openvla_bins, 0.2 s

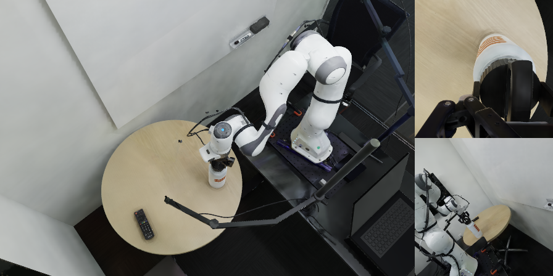R 52 123 1447, -2 44 90, 95 30 -13, 68. Camera 1582, 0 -46 -89

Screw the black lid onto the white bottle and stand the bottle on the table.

127 128 128 128 155 178 82
